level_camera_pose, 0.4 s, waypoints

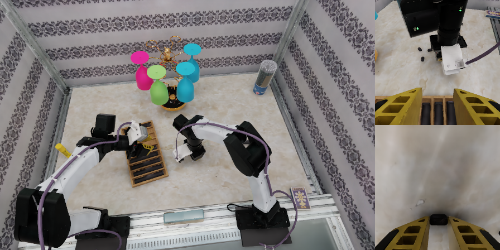R 27 921 415, 2 100 -1, -48 1 88, 18. L -149 759 389, 83 50 25, 30 -2 -95, 34. Camera 933, 0 85 53, 100 0 0
R507730354502600499452501588018 L463690347583550525530498405034

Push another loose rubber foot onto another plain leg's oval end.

R502716355477597502476492597013 L463690347583550525530498405035
